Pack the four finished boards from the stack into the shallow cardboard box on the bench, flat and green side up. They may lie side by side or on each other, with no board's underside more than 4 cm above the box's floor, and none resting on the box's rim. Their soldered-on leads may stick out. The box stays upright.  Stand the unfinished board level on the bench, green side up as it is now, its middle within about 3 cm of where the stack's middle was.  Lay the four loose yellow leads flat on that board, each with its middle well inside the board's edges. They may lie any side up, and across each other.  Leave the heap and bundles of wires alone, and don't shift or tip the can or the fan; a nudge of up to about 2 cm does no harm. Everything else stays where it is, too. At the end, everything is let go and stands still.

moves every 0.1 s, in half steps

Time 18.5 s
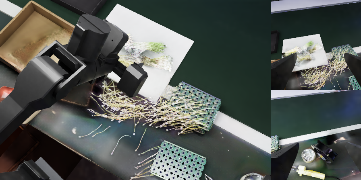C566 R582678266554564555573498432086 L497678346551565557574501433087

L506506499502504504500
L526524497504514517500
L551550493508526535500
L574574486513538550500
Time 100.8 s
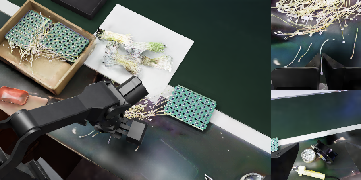C566 R582678266554564555573498432086 L487737320503600507593500464001

L500468502
L500480502
L500492502
hold
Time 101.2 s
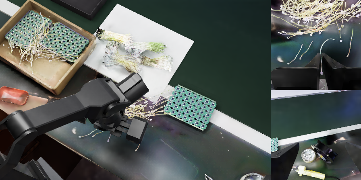C566 R582678266554564555573498432086 L487734320503600507593500464001

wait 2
L506496503
L517492508502504500500
L535486516500512500500
L550482523500516500500
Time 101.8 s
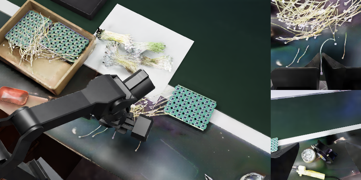C566 R582678266554564555573498432086 L491732323503600507591500459001

L563480529500520500500
L575480530500524500500
L587480531500528500500
L593484530502530500500
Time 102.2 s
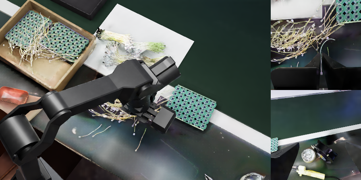C566 R582678266554564555573498432086 L507729329505600507583500444001

L598490529502532500500
L596498526500532500500
L594502522500532500500
L591508518500530500500
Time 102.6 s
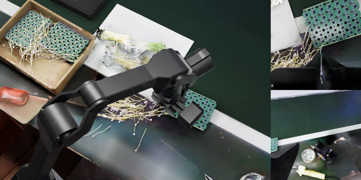C566 R582678266554564555573498432086 L526729334507600506568500427001

L583512511500530498500
L574514508502526498500
L562516505502524500500
L548516503500520500500
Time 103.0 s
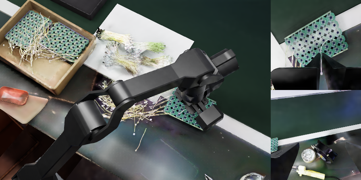C566 R582678266554564555573498432086 L540732335508600504554499416001

L534512502500514500500
L520508500500508500500
L508504499
hold
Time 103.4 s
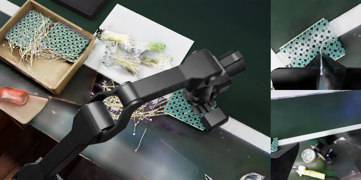C566 R582678266554564555573498432086 L543734335509600504550499413001

hold
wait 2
L500510500
L502516500
L502520502
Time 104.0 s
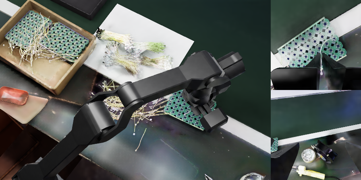C566 R582678266554564555573498432086 L543735335508600504550499413001

L502520502
L504520500
L504518500
L502512500
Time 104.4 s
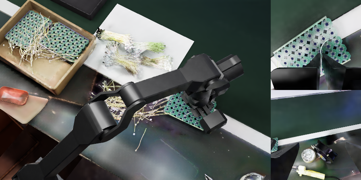C566 R582678266554564555573498432086 L544739335508600504550499413001

L500506500500500500511
L500500500500500500511
L500500500500500500509
hold
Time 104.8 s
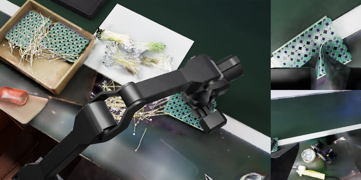C566 R582678266554564555573498432086 L544740335508600504550499413010

hold
hold
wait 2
L498492500
L498484500
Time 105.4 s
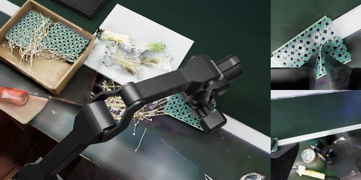C566 R582678266554564555573498432086 L544739335508600504550499413011

L498476498
L496474500
L498472498500500500509
L496472498500500500509
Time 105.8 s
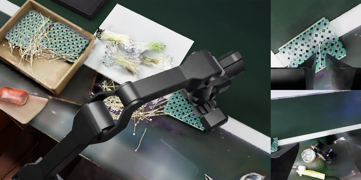C566 R582678266554564555573498432086 L543734335508600504550499413019

L498482498500500500505
L500494498
hold
hold
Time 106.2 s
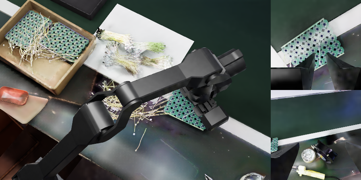C566 R582678266554564555573498432086 L543732335509600504550499413020

hold
L496500500500498502500
L490500495500494502500
L481500490500486500500
L468500482500480500500
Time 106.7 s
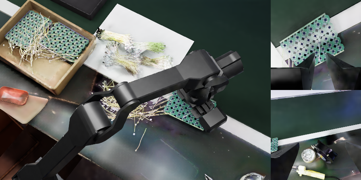C566 R582678266554564555573498432086 L541732333508600504555499416020

L458500477500474500500
L451500473498470500500
L443504468498468500500
L435508465498466500500
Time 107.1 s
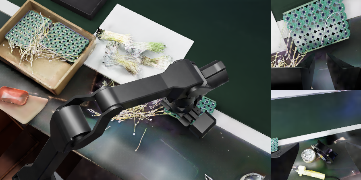C566 R582678266554564555573498432086 L530732328506600505571499430020

L430512462500464500500
L426516462500464500500
L426520462500466502500
L427522466500468500500
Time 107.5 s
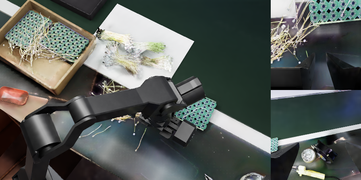C566 R582678266554564555573498432086 L516735320504600506586500449020

L435522469500472500500
L447518472500478500500
L460514480500482500500
L475510489500488500500
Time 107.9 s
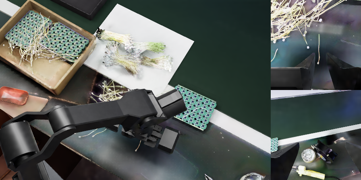C566 R582678266554564555573498432086 L506738315503600507592500462020

L490504497
hold
hold
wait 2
L502510502500504500496
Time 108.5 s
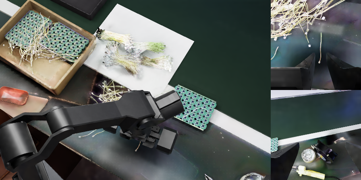C566 R582678266554564555573498432086 L505739315503600507593500463020

L505522507500508500500
L507526509500508500500
L506524505
L504524502
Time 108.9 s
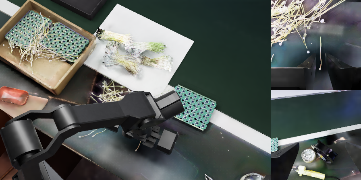C566 R582678266554564555573498432086 L506743317503600508591500460016

L500518502
L500512502
L500510500500500500495
L500510498500500500495
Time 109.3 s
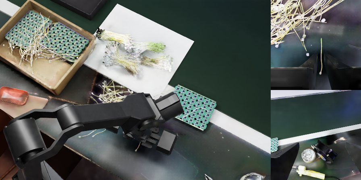C566 R582678266554564555573498432086 L506746317504600508591500460010

L500504500500500500495
L498504500500500500495
L498502498500500500495
hold
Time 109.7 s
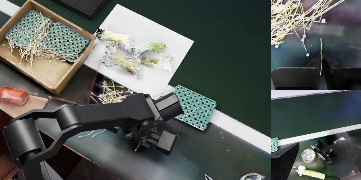C566 R582678266554564555573498432086 L506746317504600508591500459000

hold
hold
L500490500
L500478500
L500470500
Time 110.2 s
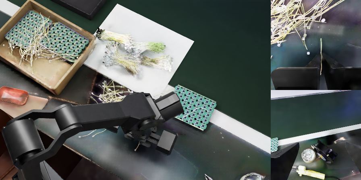C566 R582678266554564555573498432086 L506744317503600508591500459000

L502468500
L502468500
L500466500
L500466500
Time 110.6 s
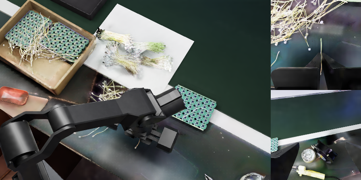C566 R582678266554564555573498432086 L506738317503600508591500459000

L500468500
L502480502
L502490502
L502496500
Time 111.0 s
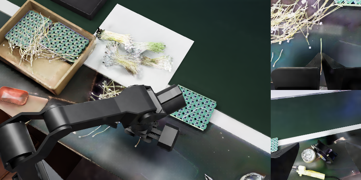C566 R582678266554564555573498432086 L506735317503600508591500459000

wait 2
L504496502500502500500
L517492510500508500500
L532490518500514500500
L550488525500520500500
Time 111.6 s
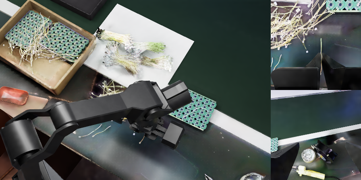C566 R582678266554564555573498432086 L511733319504600508588500453000

L561486533500526500500
L568486538500532500500
L572488540500534500500
L572494542500536500500
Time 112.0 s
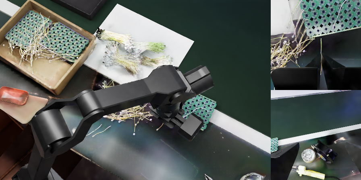C566 R582678266554564555573498432086 L524731327506600506576500435000

L568498539502536500500
L562502539502534500500
L556506536502532500500
L549508533502530500500
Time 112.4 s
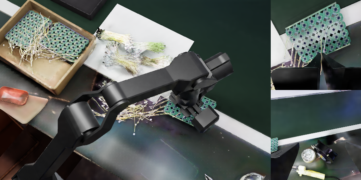C566 R582678266554564555573498432086 L536732334507600505559500420000

L539510526500524500500
L528506517500518498500
L515504510500510498500
L506500505
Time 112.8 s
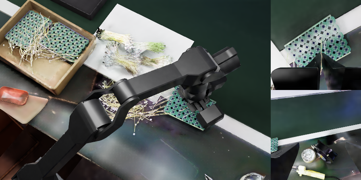C566 R582678266554564555573498432086 L541734337508600504551499414000

hold
hold
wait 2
L502512500
L504520500
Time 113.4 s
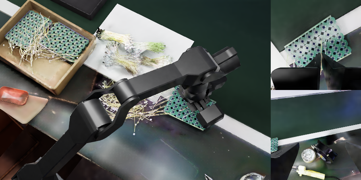C566 R582678266554564555573498432086 L541735337509600504550499414000

L502520500
L500518500
L502518500
L502520502
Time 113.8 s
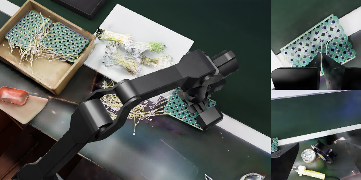C566 R582678266554564555573498432086 L541738338509600504550499414000

L500514500
L500506498500500502511
L500502498500502502511
L500498502500500500509
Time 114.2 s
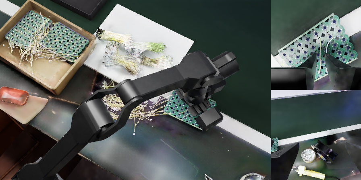C566 R582678266554564555573498432086 L541740337508600504550499413015

hold
hold
hold
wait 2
L500492500
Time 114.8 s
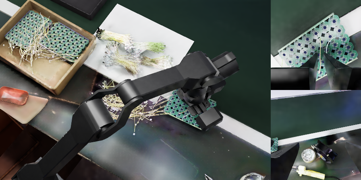C566 R582678266554564555573498432086 L541740337508600504550499413011

L498484500
L496478500
L496476498
L496474498500500500510
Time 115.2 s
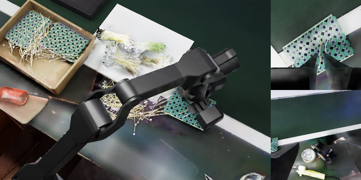C566 R582678266554564555573498432086 L541735337508600504550499413013

L498470500500500500510
L498482500
L500494498
hold
